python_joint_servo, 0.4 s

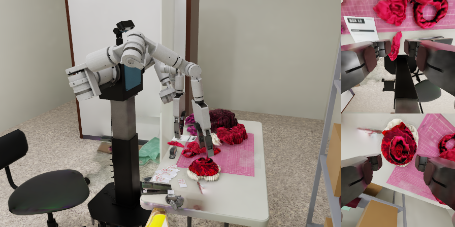R joints 20 88 129 65 133 -50 7, 617 -205 143, 15 9 -99, -53 85 0, 101. L joints -124 -112 154 -102 -30 132 -89, 366 71 75, 0 1 -100, 4 -100 -1, 47. Camera 955 -1672 900, -33 88 -34, 94 35 0
right.servo_j([0.345, 1.534, 2.252, 1.129, 2.326, -0.873, 0.127])
right.gripper.move(0.101)
left.servo_j([-2.172, -1.947, 2.683, -1.780, -0.532, 2.305, -1.556])
left.gripper.move(0.047)

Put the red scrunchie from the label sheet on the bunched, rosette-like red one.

left.servo_j([-2.180, -1.950, 2.677, -1.772, -0.535, 2.305, -1.631])
left.gripper.move(0.046)
